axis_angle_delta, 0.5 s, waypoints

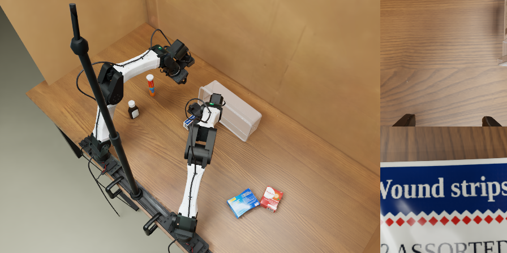R 414 51 25, 0 47 -88, 100 -4 -3, 97. L 483 221 170, 41 -2 -91, -5 -100 0, 39. Camera -205 -472 1302, 39 36 -85, 68 -74 0

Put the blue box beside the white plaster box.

right position: -2.3 -4.9 7.0; rotation: 0.03 -0.01 -1.00 11.4; gripper: 9.7
left position: 0.0 0.0 -0.1; rotation: 0.84 -0.40 0.38 0.8; gripper: 4.0
